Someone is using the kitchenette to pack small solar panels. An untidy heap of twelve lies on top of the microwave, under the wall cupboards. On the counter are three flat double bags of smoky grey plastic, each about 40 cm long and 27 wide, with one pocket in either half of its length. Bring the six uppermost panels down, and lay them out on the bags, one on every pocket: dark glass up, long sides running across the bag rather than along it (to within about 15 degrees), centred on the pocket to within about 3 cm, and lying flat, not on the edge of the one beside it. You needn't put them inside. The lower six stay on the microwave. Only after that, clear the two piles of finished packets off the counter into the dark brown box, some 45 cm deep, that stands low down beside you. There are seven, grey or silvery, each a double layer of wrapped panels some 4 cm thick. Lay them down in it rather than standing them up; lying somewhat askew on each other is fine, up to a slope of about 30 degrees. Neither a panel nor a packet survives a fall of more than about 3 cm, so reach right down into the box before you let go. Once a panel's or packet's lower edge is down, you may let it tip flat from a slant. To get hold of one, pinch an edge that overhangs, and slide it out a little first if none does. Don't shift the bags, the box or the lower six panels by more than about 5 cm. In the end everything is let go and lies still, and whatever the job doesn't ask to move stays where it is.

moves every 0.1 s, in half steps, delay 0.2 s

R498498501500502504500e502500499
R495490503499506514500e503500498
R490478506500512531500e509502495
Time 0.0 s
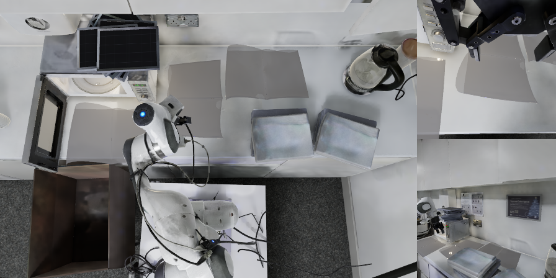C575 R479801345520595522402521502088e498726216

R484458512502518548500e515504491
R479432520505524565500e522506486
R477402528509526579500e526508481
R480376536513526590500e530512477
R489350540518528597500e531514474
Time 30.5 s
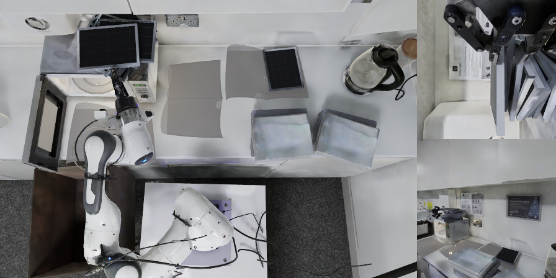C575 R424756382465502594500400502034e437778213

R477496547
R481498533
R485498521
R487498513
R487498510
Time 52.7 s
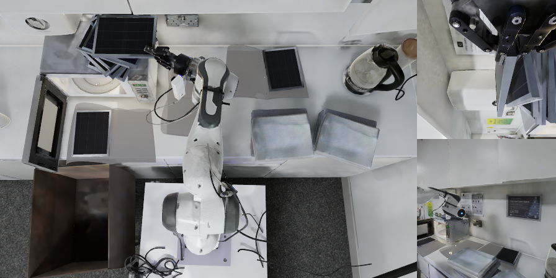C575 R454749397409500542500400500015e503716255

R500506500
R500504500
hold
hold
hold
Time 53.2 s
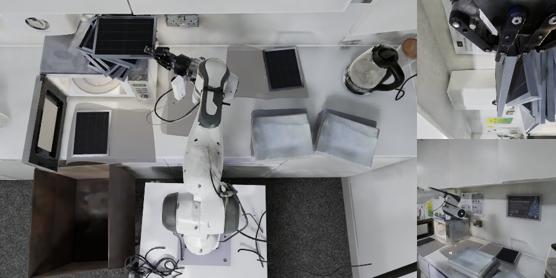C575 R454749397409500542500400500015e503716255

hold
R525488491502516499490
R549474481502530496490
R550474478502530496490
R561462465502540496490
R567458456500546496490
R575458454500554496490
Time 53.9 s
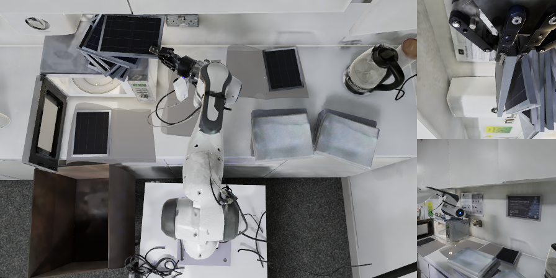C575 R459748397413501549498400499015e502717249

R578460447499558494490
R575464447499558494490
R576470448497558495490
R576478451496558493490
R577482457496558493490
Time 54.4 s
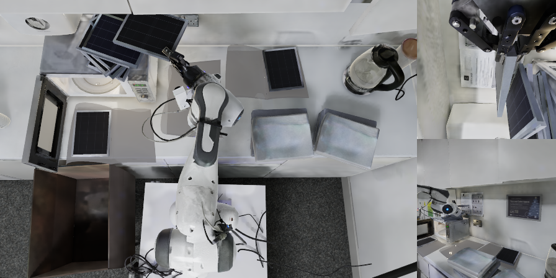C575 R473741391432505574494400501015e498720230

R575486461495558491490
R573490466495556491490
R572494472495556491490
R571498475495556491490
R570506480494558490490
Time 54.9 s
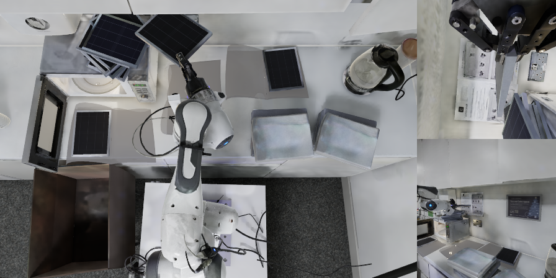C575 R485738385461511591490401508015e491726217

R569512483492558491490
R567522491489558490490
R564526498489556490490
R562538513486556490490
R562548525485554491490
